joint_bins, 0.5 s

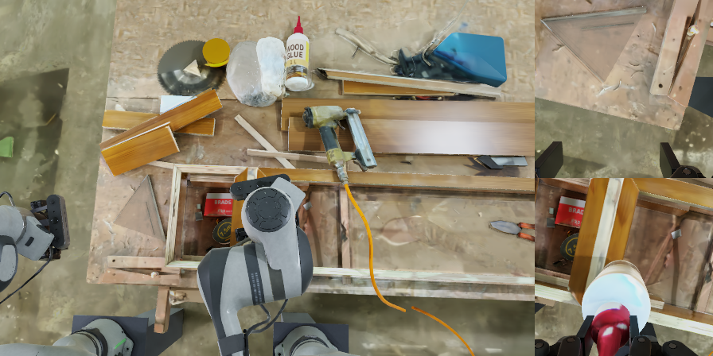R joints 4 -40 14 -143 10 103 -1, 318 -179 362, -1 0 -100, 21 -98 0, 34. L joints -4 -43 16 -163 7 122 80, 313 355 242, 2 -8 -100, -97 -23 0, 85. Camera 244 -185 1323, 21 1 -98, 3 -100 0

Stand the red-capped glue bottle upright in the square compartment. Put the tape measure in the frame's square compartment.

136 145 154 138 140 140 160 0 128 128 128 128 128 128 128 245
